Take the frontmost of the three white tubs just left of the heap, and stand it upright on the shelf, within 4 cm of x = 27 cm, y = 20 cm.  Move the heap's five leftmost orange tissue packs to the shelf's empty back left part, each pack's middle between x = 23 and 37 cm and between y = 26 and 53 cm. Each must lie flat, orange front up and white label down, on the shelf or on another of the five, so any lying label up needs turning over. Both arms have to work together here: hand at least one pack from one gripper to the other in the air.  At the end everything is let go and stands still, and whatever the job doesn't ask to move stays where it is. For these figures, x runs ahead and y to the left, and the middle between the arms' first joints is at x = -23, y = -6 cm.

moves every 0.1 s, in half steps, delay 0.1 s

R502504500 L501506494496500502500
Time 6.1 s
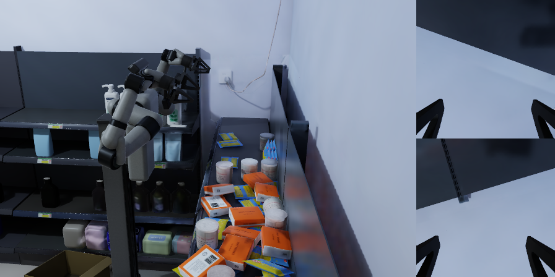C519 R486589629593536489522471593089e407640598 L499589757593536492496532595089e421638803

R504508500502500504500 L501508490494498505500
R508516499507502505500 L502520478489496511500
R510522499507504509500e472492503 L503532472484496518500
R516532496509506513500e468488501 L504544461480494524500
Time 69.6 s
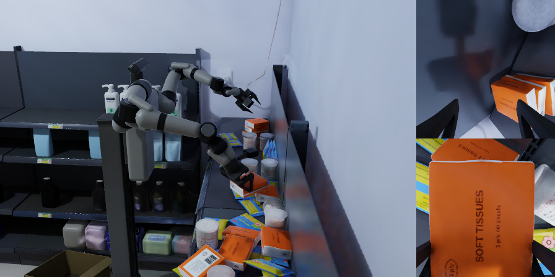C519 R531666589544586528553500415084e429596598 L561642766572567520434574491059e455598798

R506492562505470493490 L501490430495526507500
R506494562505470493490 L500486426494528505500
R506494564507468493490e501516492 L496484426492532503500
R506494564507468493490e503520492 L491486427492532501500
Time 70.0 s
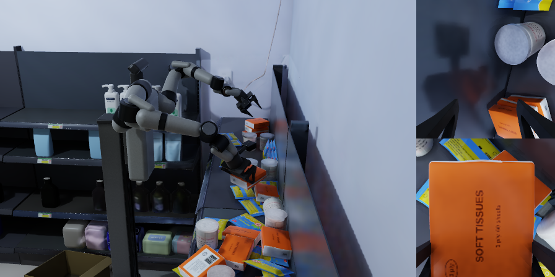C519 R533664601540582540570501429084e429596598 L560643752570572504428570501059e456596797

R504500564507468493490 L487486429492534497500
R500504560506470495490 L483488427491536495500e489530513
R504500564506470495490 L477490432491536493500e488538517
R509492571507468493490 L473494436491536493500
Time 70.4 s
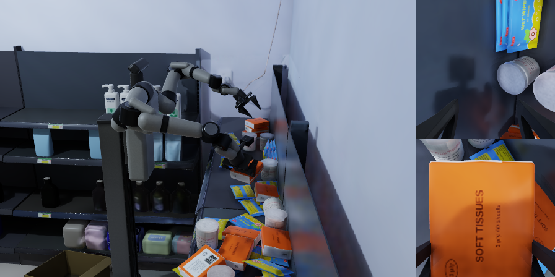C519 R533663612534579551583500445084e430599597 L558639738570569483432572514059e454598799

R511492569509468491490 L468510441493534495500
R509492565507468491490 L468502439493536491500
R507496566507468493490 L466498441493536489500
R509492565507468493490 L466498443493536487500e487542511
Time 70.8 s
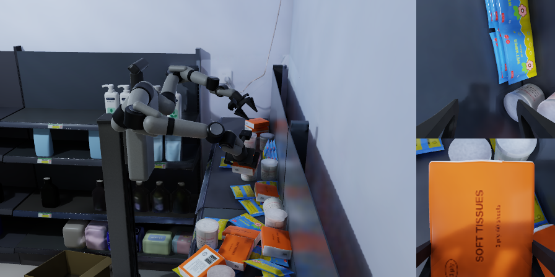C519 R534661626524575561594498465084e434602597 L552639725567565463441576527059e452604801

R509492567507468493490 L464498445493536487500e489542509
R508494563507470493490e528540503 L462504448493536489500
R508494563509470491490e530544503 L467502455495532486500
R506500564509470493490 L465496451496534484500
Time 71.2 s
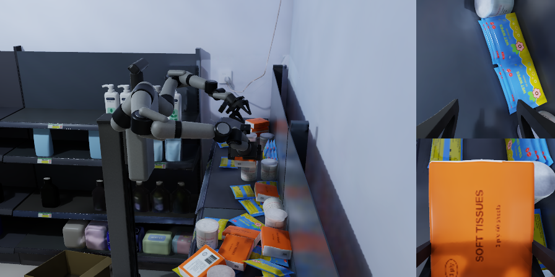C519 R537659638514571568599494485084e440608598 L544639714560557444457582538059e450610803

R503502570508468495490 L461498452496534484500
R507496566507468493490 L459500452496536484500e504514498
R510488563509468491490 L459502452496536484500e508510495
R509490565509470491490 L459504452498536484500
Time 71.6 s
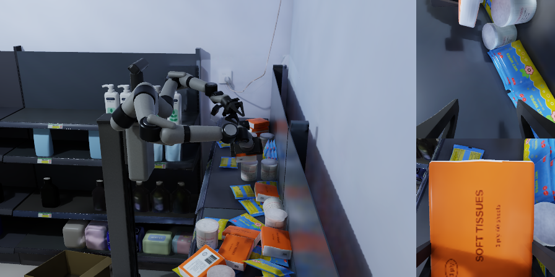C519 R537658653499567574599490510084e447615601 L535639703549549428479587545059e451612802

R505492566507472493490 L465504451499532486500
R502490564508474495490 L467506451499530488500
R504492538506484495490 L481504470499518492500
R499488532504492496490 L495508470500510496500
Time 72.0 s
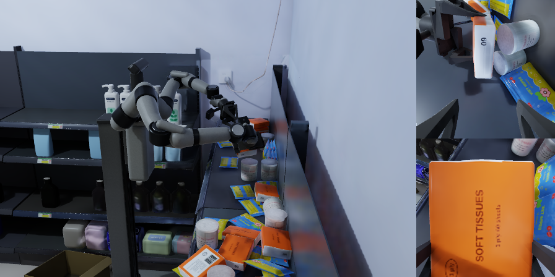C519 R537657664489564576596487525084e453619605 L529640696540545420494588547059e454610801

R497482530 L505508465500506496500
R495482531500496498490 L502512462500506498500
R495484529 L503510470500506498500
R496490522502498498490 L504508478
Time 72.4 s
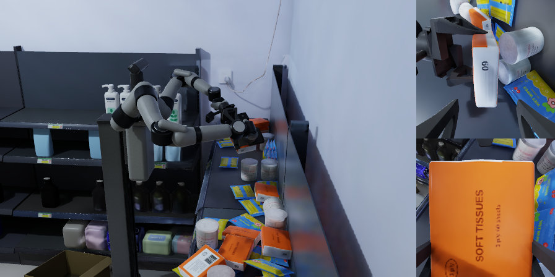C519 R537654668487565575595486528084e455619606 L529643690536545418498588548059e459607797

R496494521 L504504479
R500494516 L502504484498504498500e516478484
R500492516502498498490e504486504 L503500486e516476484
R500492516e505484506 L503502486
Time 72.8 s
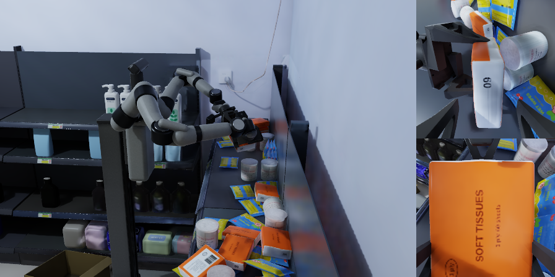C519 R536654671486565575594486529084e455619606 L530645687535545418498588547059e462605795

R500486518 L502494482
R503490510 L501496486500504496500
R503492508 L501494492498502498460
R502496504 L501494494498502498460
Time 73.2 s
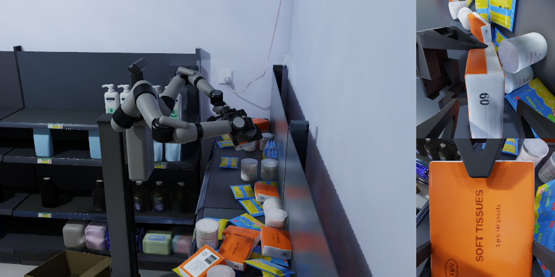C519 R535653673486565575594485531084e455617606 L530646685535545418499588548046e464603793

R502496504 L499494494498502498460
R502496504 L499494494500500498470e503488494
R502498504 L500492496500500498470e504488496
R500498504 L500494496498502500470
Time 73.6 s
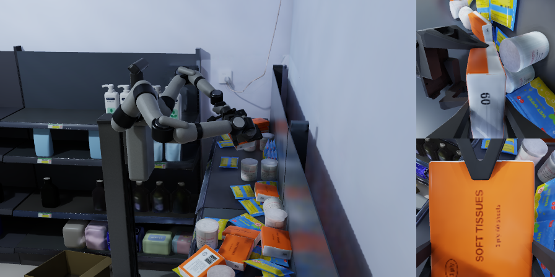C519 R535652673487565575594485530084e455616606 L531646685535544418500588547031e464603792

L500496496
R500498504 L498498496
R498498504
R498498504
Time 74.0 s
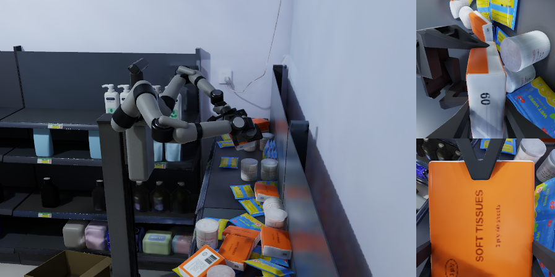C519 R536652673487564575594484529084e455616606 L531646685535544417500588547031e464602792

R498500504
hold
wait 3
R500498500500498498514
R502494498500500498507
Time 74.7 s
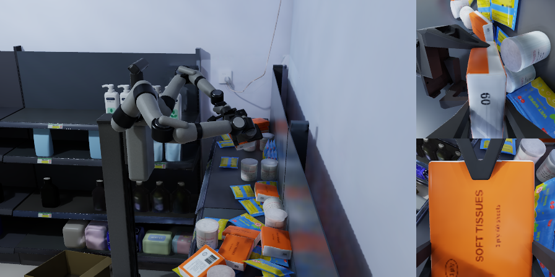C519 R536652673487564575594485529084e455616606 L531645685535544417499588547031e464602792

R503486486497502494506
R505480473497506490500
R509480449495510486500 L503500506502496500490
R511478431492512485500 L505502512502494502490
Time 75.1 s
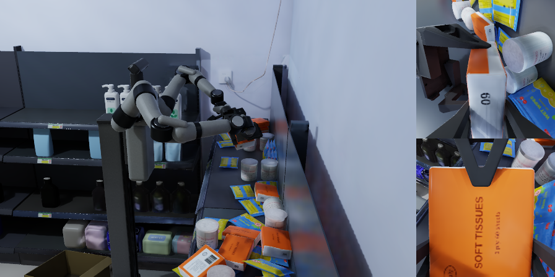C519 R535650673489564576594482529089e454615605 L530645684535543417500589546031e464602792

R515486426490514485500 L515504529503486506490
R513496430491514487500 L525506544503478508490
R507506435489512487500 L537502563503468510490
R506514439489512487500 L537492569503466510490
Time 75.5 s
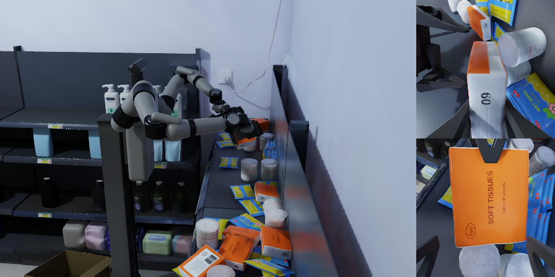C519 R536647665499567574593473525090e449612602 L532645689540546420493588547031e461603795

R502520445491512487500 L538490573503464512490
R500522444491514487500 L538490575503464512490
R498522444488514485500 L536490573503464510490
R498522442488514485500 L534490573503464510490e466540522
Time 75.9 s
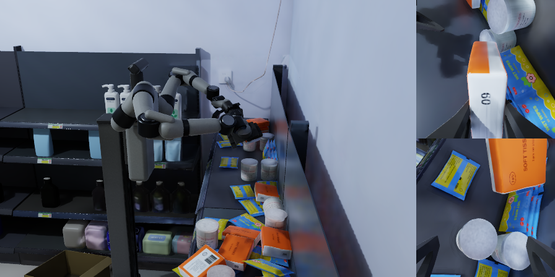C519 R537648656513569571591463519090e442609599 L539643704554552434474585546031e454607800

R498524442488514485500 L532492575503464510490e470542519
R498524442488514485500 L532496575501464510490
R498522444486514483500 L532508579503462512490
R496522444486514483500 L530502575503464510490
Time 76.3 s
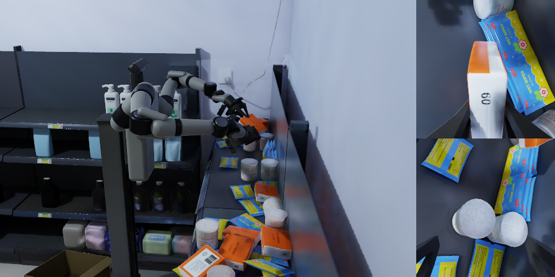C519 R537651649527571566587453514090e436606597 L546641717565557450459582540031e449612803

R496522444488514483500 L526500574503464508490
R496522444488514485500 L526496576505464508490
R496522444488514485500 L526494574505466506490
R495522446488514483500 L526492574504466504490e492516501
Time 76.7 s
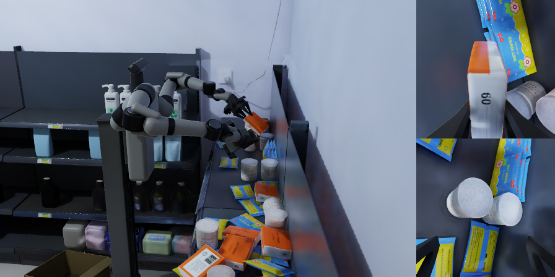C519 R537653643539570560583445510090e431603596 L550643730570562466446578532031e447614804

R494522444488514483500 L524494576504466502490e492518501
R494522444486514485500 L524502582504466504490
R494520444486514485500 L518520583503466508490
R495518446488514485500 L520506582504464502490
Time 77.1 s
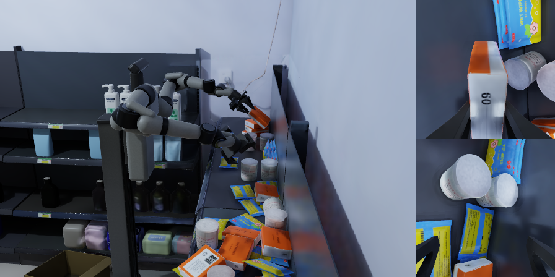C519 R536656637552567553576435507090e427600595 L554639743576563483441577523031e447615804

R494522442488516485500 L518502583504464498490
R494522442486516485500 L516508581502466500490
R494520444486514485500 L514510581502468498490
R494518444486514483500 L512510583502466498490
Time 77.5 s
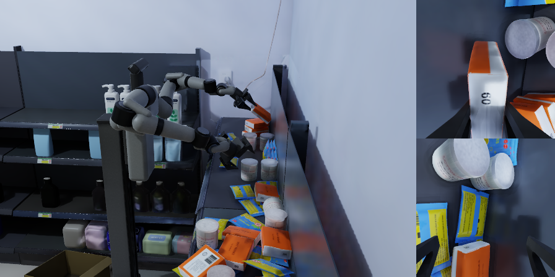C519 R536658630564562545568427505090e423598595 L558638757579561502439578510030e447615804

R494520442488514483500 L510510581500468496490
R492520444488514485500 L508510582499468494490
R494520444486514485500 L509508584497468492490
R493518446486514485500 L507508584497468492490
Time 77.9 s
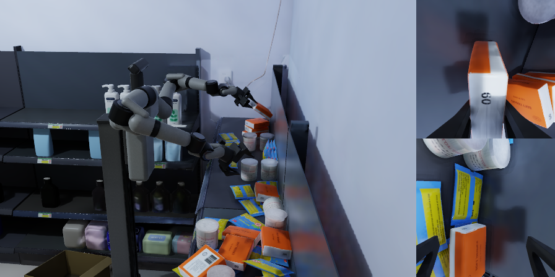C519 R536660621576555535557418503090e421597596 L561639774579558520442581496030e447616804

R493518446488514485500 L504510582495468490490
R493518446488514485500 L504512580495468490490
R493518446486514485500 L502520576493470493490
R493518448486512485500 L501524568495474492490
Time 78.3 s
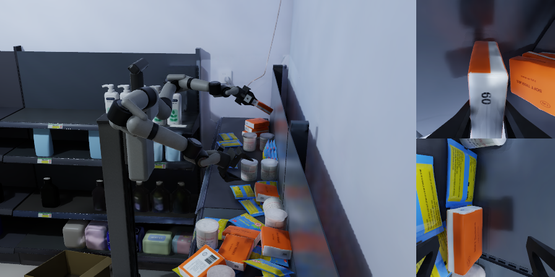C519 R536662615584548527549413503090e420598595 L562639787578553533449585483030e448617804

R492514463491508493500 L498522542498484498490e504492502
R503522466493508495500 L496530522498492500490e504490502
R512526463491508493500 L497528512498494498490
R514530462491508493500 L501520514499494494490
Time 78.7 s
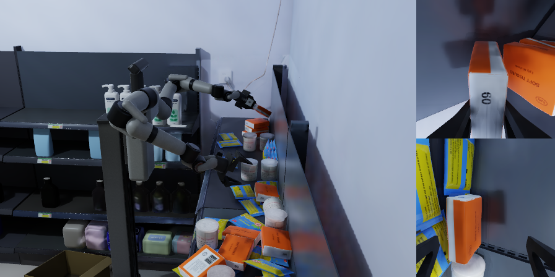C519 R536665611588543521543410504090e421599595 L562646794575553539452585477030e449617804

R511524471491506495500 L497530514
R511514471491504495500 L493536515
R509512471493504495500 L495530513e504492500
R505512471494504497500e499520492 L497520512500496500490e506486499
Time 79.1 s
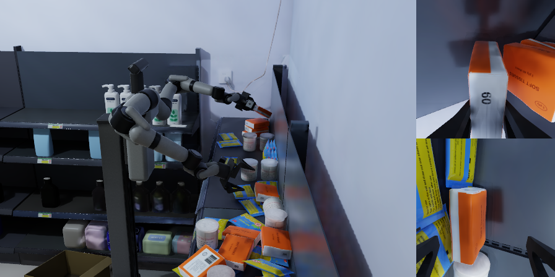C519 R538669609590540518540408504090e423604594 L562650795576552540454586476030e449617804

R504512476494504497500e497518492 L499512508
R496522478494504501500 L500500504500498498490
R492532477494504505500 L499512506
R500514476492504499500 L499514508
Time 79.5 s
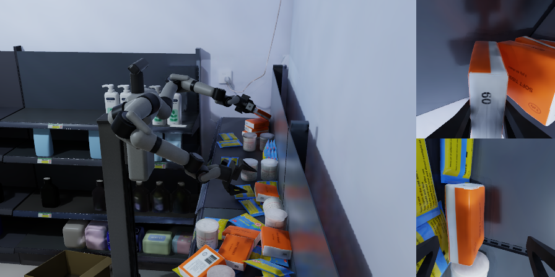C519 R540671607591537517537407504090e424608593 L562652796575552541454586476030e450616804

R502506478492504499500 L499508508
R498506480494502501500 L497510506e502494500
R496504482 L497508506e502494500
R496504480 L496506504
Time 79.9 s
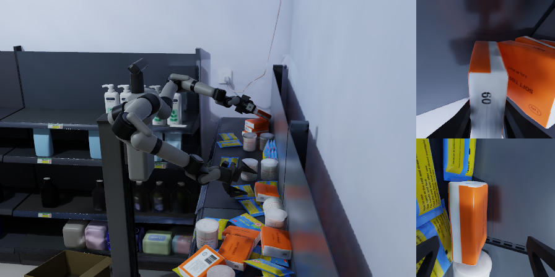C519 R540672607592537515536407504090e424609593 L562653797575551542455586476030e450616803

R496504480 L496504502
R496504482 L496504502
R497502486 L498504502
R499500492 L498504500
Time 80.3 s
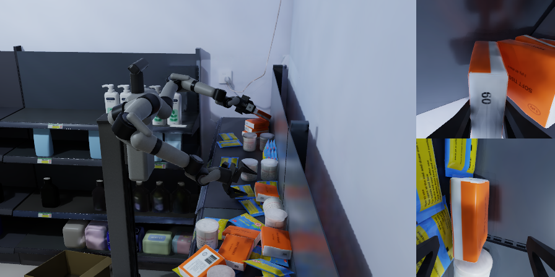C519 R540672606592537515537407505090e424609593 L562654797575551542455586476030e450615803

R499500494 L498504502
L498504502
hold
hold
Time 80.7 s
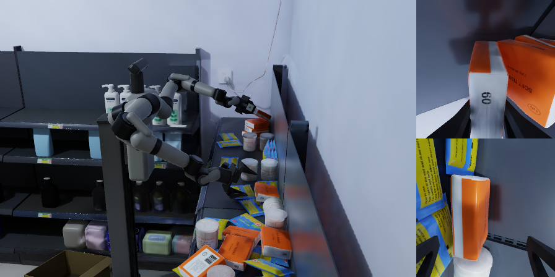C519 R540672605592537514537407506090e424609593 L562654797575551542455586475030e450615803

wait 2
R502504500500500500466
R506508497500500500466
R510518497500500500479
R514522499
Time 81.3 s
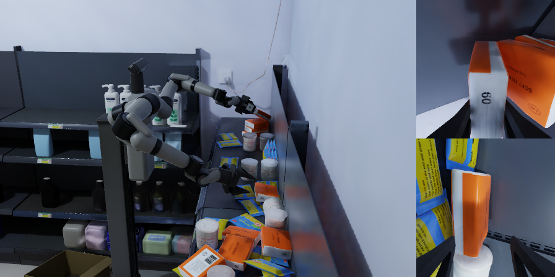C519 R541673603592537513536407507055e424610593 L562654797575551542455586475030e450615803

R512528503502496502500
R514528501 Le504488498
R516520500 Le506486497
R519516506
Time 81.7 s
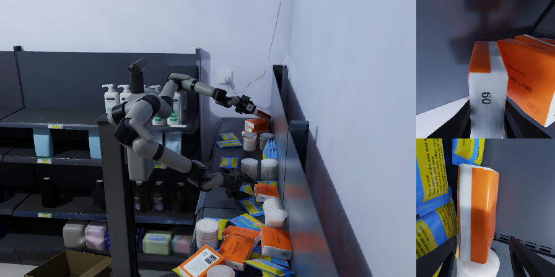C519 R544678602592537514537407507054e426615593 L562654797575552542455586475030e451614803

R521508506
R521504504e504532500
R515502505e500524498
R503508508
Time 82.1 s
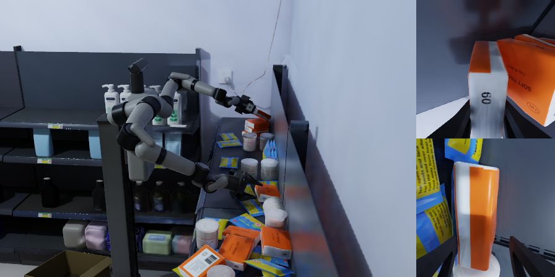C519 R548677600592537513536407508054e428619593 L562654797575552542455586475030e451614803

R501500510
R505490508
R511490507
R517488506
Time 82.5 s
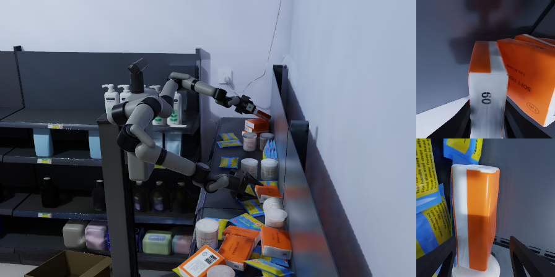C519 R548678601592538513537407508054e428620593 L562654797575552542455586475030e451614803

R521492508 L500502498500498500525
R522490504 L500504500500498500525
R518490500502500498460 L500508500500500500540
R516488494500502496460e500516500 L500504502500500498540
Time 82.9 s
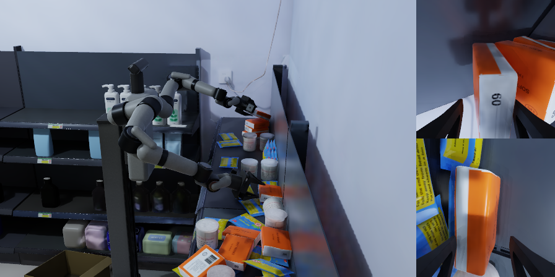C519 R549680604590541517540409507043e429622593 L562654797575552541455586475061e451613803

R514478495499502492460 L500508504500498500530
R519464494499502492475 L500508502500498500513
R517462486497504492483 L496500498
R514470495499502492483 L492492497
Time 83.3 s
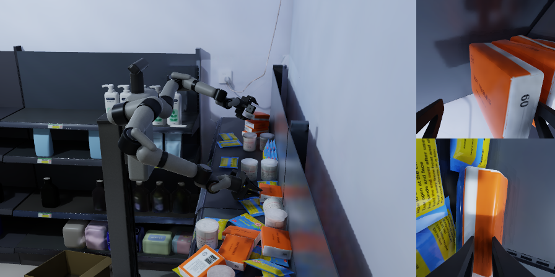C519 R549681604590540517540409507017e428623593 L562656797574552542454585474090e451614803

R507464493499502494484 L481482492
R502456496499502494485 L473476489
R494438497499502492485 L477460488
R487434495499504494500e479450494 L481454492
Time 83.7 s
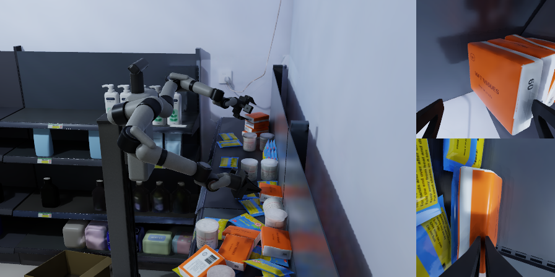C519 R548675603591538516538408507000e427619593 L557653794574553541454585475090e448614804

R482432498e478440496 L486444497
R476436502 L492434499
R474448499 L496436502
R482444500 L496444502
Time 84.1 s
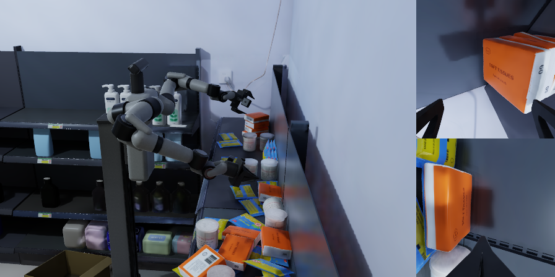C519 R545662603591538515537407506000e424608592 L555642793575552542454585475090e446614805

R492462501 L496472502
R496486502 L498490504
L498498504
R498500504 L498498504
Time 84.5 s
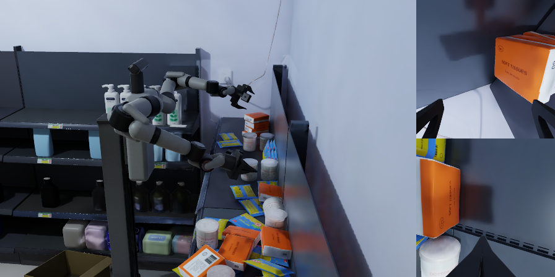C519 R544657602592537514537407508000e422602593 L555639792575552541454585475090e446613806

R500500504
R500500504 L500498504
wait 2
R500506504500500500540
R501512506500502500540
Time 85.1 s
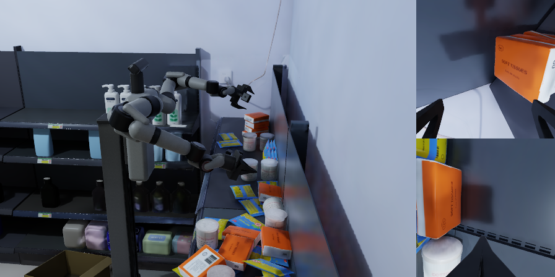C519 R544657602592537514537407507004e422603593 L555639793574552542455585475090e446614806

R501528510500504500540
R501538512500504500527
R499548512500504502514
R499548512500506502506
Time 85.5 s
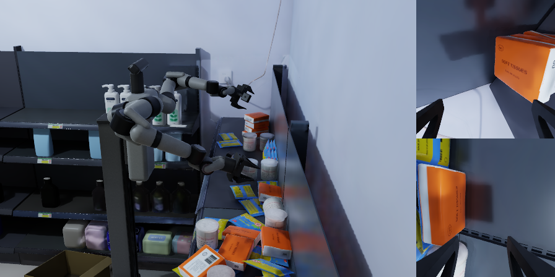C519 R544663604592537512537407505054e423607593 L555639793574552542455585475090e446614806

R503546508
R505548508
R504532502
R503528494
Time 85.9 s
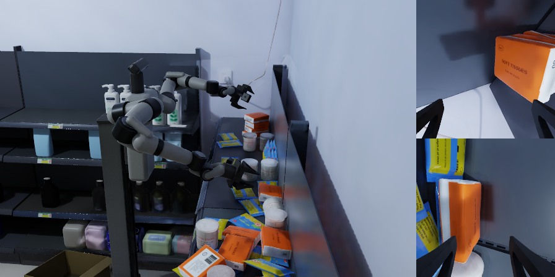C519 R544670608592537512537407504054e424613592 L555639793574552542455585475090e446614806

R504526496
R505528493
R504520496
R503514494
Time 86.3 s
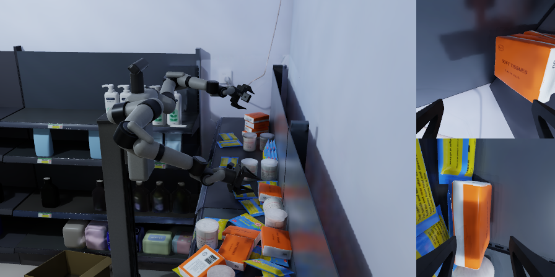C519 R545675608592537511537407503054e425618592 L555639793574552542455585475090e446614806

R503512494
R503516494e496528498
R504516496e496528498
R498524498
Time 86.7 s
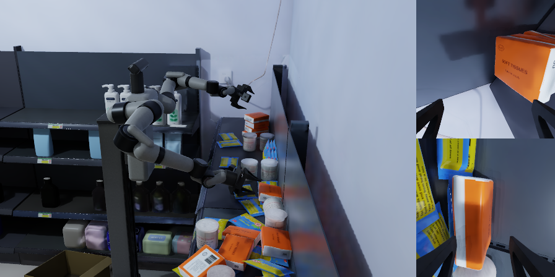C519 R547675606593536510535407504054e425621592 L555639793574552542455585475090e446613806

R496528502
R500520498
R502512496
R499510492
